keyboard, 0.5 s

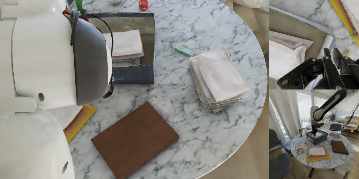R -289 702 635, 2 100 3, -96 2 -28, 14. Camera 869, -7 83 55, 100 9 0

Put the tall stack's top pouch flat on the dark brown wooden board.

> d62 r2 w4 e3 x1
